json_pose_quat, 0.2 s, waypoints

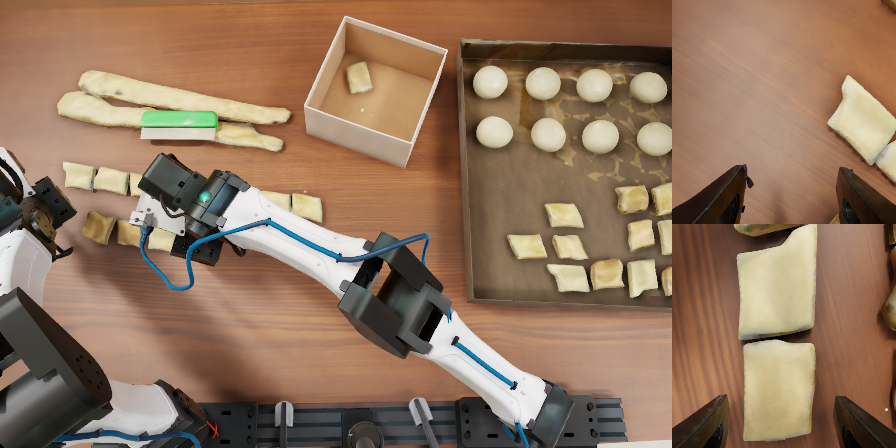R 289 252 38, 6 36 -93, 98 -21 -2, 54. L 336 491 81, 50 36 -78, 58 -81 0, 45. Camera 38 27 919, 29 0 -96, -2 -100 -1
{"right": {"position": [0.289, 0.252, 0.038], "rotation": [0.124, -0.765, -0.617, -0.137], "gripper": 0.054}, "left": {"position": [0.336, 0.491, 0.081], "rotation": [0.100, -0.899, -0.289, -0.313], "gripper": 0.045}}

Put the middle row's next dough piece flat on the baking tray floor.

{"right": {"position": [0.288, 0.261, 0.045], "rotation": [0.117, -0.767, -0.614, -0.146]}, "left": {"position": [0.336, 0.490, 0.081], "rotation": [0.104, -0.898, -0.288, -0.315]}}
